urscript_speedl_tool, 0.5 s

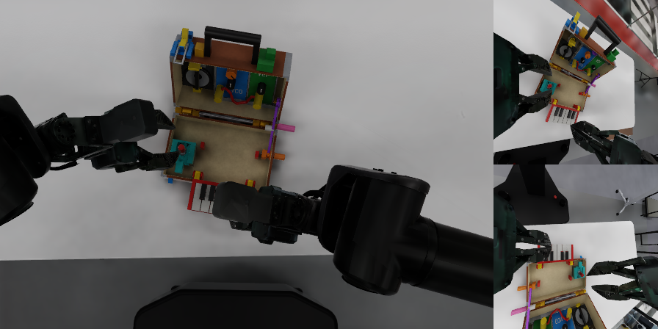R -9 769 48, -48 87 9, 18 0 98, 0. L -120 748 175, 53 83 20, 22 9 -97, 41. Camera 843, 2 98 17, 100 -2 0

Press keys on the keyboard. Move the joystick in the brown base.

speedl(in_tool([-0.005, -0.005, 0.011, 0.03, -0.03, -0.02]), a=5) # right
rq_move(255) # right
speedl(in_tool([-0.023, 0.010, -0.007, -0.19, -0.04, 0.07]), a=5) # left
rq_move(142) # left
